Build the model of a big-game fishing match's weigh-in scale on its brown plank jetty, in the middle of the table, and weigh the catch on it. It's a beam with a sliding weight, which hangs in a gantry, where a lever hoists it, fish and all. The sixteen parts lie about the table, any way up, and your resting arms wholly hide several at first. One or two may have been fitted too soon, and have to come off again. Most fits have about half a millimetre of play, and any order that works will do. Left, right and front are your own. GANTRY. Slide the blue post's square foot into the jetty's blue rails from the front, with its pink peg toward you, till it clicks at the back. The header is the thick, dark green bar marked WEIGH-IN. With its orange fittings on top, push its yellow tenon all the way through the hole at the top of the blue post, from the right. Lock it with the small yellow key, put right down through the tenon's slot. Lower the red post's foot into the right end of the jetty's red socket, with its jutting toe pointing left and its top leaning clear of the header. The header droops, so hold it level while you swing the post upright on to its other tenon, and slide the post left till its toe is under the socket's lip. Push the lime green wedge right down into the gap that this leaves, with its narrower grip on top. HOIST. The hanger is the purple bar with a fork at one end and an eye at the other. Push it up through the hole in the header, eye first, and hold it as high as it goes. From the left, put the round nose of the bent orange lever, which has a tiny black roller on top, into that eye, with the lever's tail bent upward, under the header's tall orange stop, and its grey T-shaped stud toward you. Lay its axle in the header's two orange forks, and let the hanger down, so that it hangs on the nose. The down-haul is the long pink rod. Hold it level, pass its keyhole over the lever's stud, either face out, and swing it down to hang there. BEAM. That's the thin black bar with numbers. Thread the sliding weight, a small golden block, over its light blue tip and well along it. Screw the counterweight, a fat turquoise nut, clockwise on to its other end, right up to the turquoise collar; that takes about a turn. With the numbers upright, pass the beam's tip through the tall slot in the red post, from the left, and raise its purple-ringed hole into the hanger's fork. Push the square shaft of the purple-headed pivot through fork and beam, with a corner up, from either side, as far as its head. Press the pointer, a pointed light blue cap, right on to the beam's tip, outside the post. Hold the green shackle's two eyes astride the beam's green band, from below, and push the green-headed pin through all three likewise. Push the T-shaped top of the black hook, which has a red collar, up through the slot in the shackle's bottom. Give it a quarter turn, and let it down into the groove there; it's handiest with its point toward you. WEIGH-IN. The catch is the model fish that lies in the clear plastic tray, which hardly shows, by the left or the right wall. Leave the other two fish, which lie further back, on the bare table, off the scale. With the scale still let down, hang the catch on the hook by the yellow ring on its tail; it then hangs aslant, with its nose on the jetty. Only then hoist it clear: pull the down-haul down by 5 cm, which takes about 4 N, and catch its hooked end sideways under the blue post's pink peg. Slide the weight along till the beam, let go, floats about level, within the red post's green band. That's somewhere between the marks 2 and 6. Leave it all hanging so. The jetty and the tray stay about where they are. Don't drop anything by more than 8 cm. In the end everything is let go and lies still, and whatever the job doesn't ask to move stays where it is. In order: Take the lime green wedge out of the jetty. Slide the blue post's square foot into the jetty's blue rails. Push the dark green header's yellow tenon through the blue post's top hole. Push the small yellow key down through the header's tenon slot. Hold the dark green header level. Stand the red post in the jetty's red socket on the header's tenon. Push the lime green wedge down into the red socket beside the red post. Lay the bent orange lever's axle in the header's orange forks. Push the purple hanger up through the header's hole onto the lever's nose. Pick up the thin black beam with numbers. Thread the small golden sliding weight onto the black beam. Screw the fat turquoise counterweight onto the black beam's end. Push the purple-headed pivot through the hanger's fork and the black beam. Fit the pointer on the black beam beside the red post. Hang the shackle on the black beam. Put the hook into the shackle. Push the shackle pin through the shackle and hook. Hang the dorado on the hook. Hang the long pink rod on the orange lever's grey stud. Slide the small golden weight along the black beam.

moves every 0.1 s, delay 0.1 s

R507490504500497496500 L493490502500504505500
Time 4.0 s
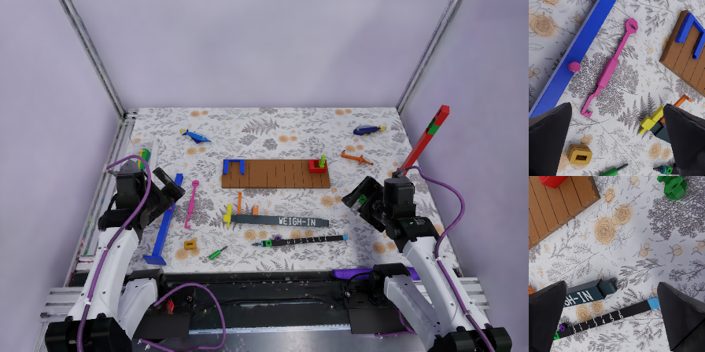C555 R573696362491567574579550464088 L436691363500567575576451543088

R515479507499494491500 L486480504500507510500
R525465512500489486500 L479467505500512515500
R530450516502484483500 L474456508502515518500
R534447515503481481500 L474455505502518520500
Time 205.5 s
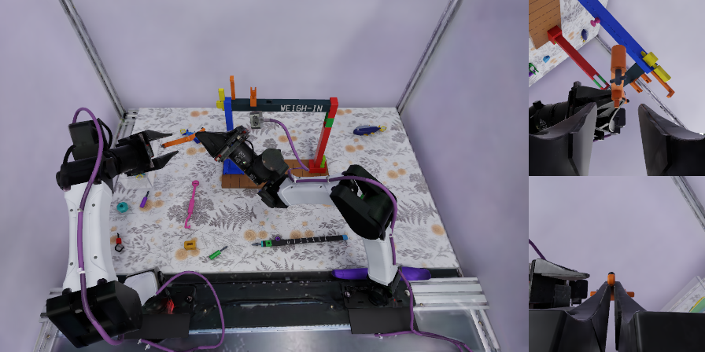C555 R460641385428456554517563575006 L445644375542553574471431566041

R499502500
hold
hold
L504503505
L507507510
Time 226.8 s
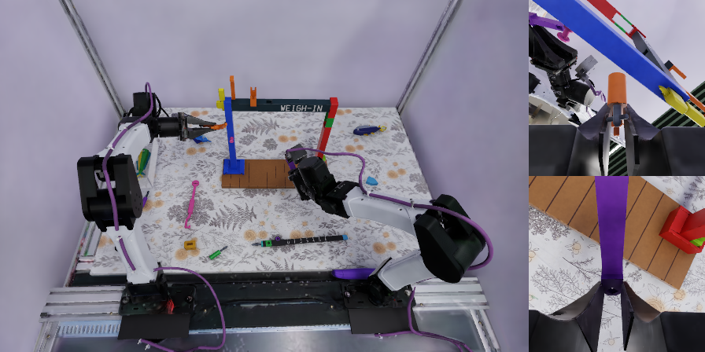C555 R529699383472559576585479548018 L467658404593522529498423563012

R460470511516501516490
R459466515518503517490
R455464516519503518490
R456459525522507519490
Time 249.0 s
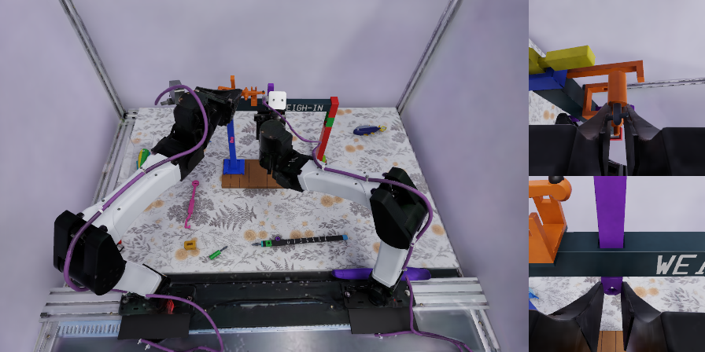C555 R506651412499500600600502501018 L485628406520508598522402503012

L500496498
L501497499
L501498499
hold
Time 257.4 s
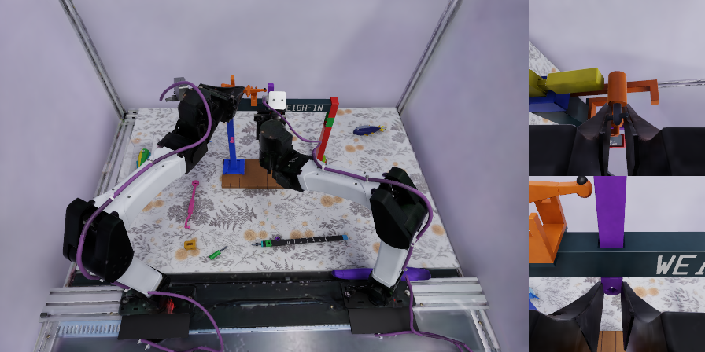C555 R506651412499500600600502501018 L486631412522508597521402503012

L502498501
L502497501
L502497501
L504497501
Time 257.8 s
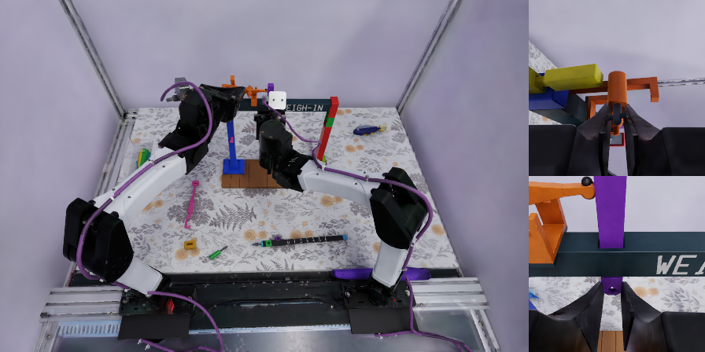C555 R506651412499500600600502501018 L487631412522508597521402503012

L506497501
L509497501
L509497501
L509497501
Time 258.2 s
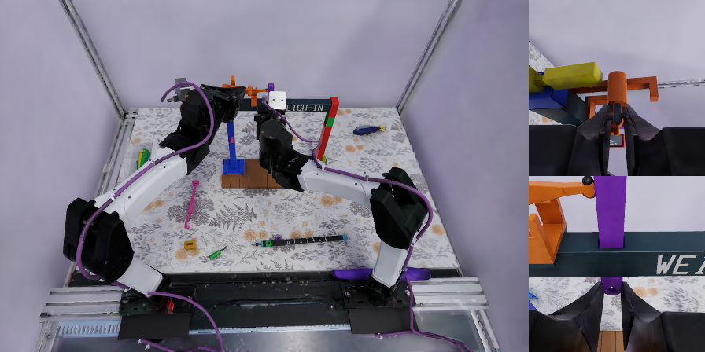C555 R506651412500500600600502500018 L487631412521507598521402503012

L509498501
L510498501
L509498501
L509498501
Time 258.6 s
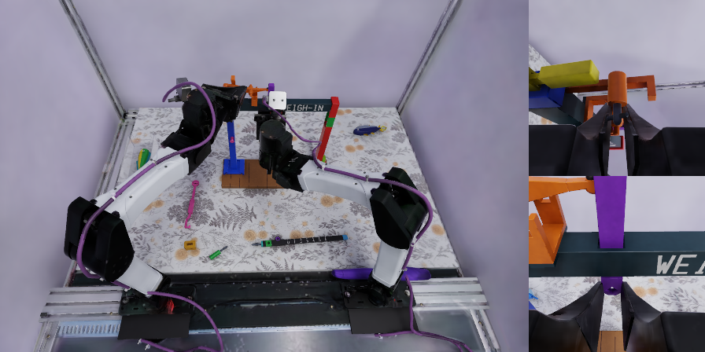C555 R506651412500500600600502500018 L488630412520507598521402503012

L507499501
L507500501
L506500500
L506500501
L505500500
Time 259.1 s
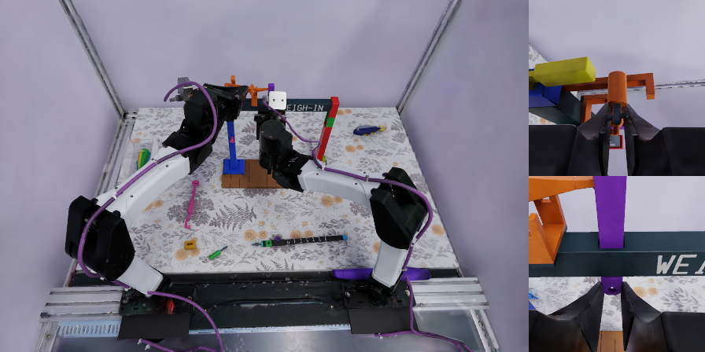C555 R506651412500500600600502500018 L489630412521507598521402503012

L504500500
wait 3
L500501500500501496490
L500503500499501494490
L500505500499501491490
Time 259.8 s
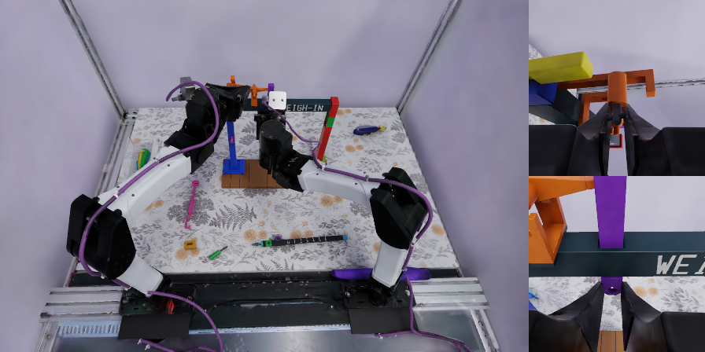C555 R506651412499500600600502501018 L490630412522507597520402503012

L499506500499500489490
L499508500499500488490
L499508500500500487490
L498507500500500487490
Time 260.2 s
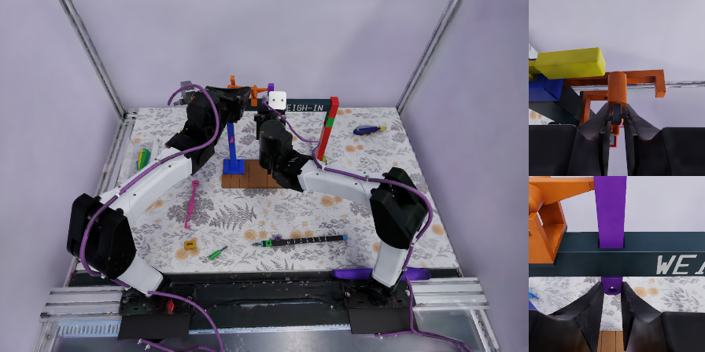C555 R506651412499500600600502501018 L490631412522507597512401504012

L497508500500500487490
L497509499499500488490
L498510499498500487490
L498511499498500489490
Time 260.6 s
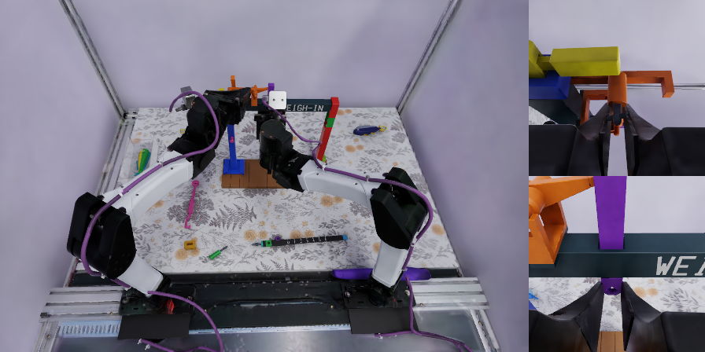C555 R507650412499499600600502501018 L491632412522503597503400503012

R499502500 L498513499498500491490
R499502500 L500500500500500500490
L500500500500500500490
hold
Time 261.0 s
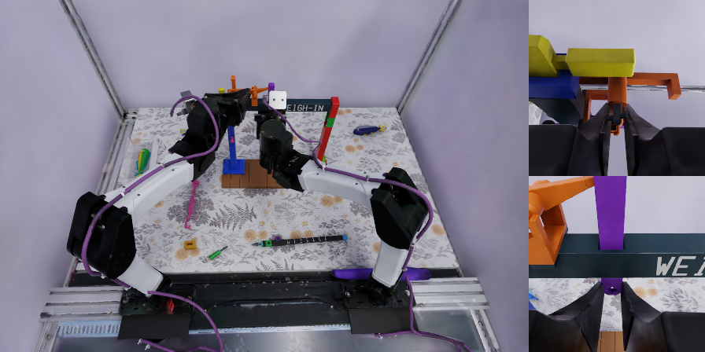C555 R507650412499499600600502501018 L490633412522503597499400503012

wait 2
L499500500
L498501500500499500490
L498501500501498499490
L497501500
L497502500
L497503500501498498490
L497504500501498497490
L498506500501498496490
L498507500501498496490
L498508500500498495490
